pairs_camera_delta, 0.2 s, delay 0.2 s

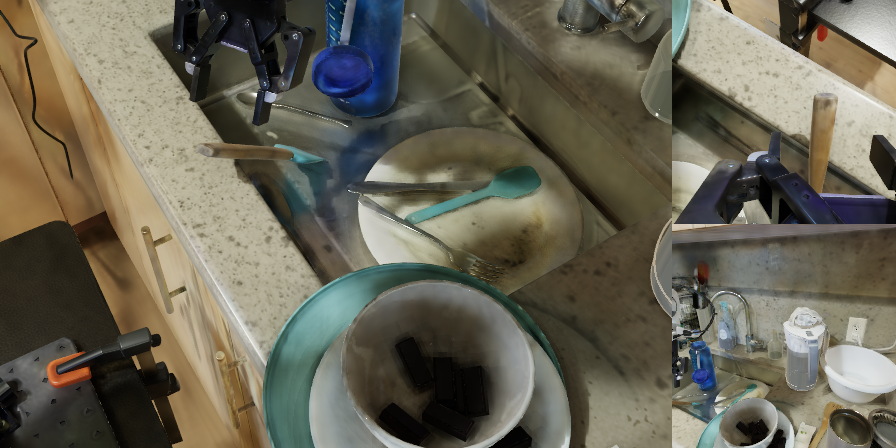R -106 -116 860, -21 88 43, -88 -36 30, 69. Camera 884, 0 -58 -82

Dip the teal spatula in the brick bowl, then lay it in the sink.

position x=-3 y=+28 z=+36 rotation rx=-9.9 ry=-4.6 rz=+3.3 grip=-19
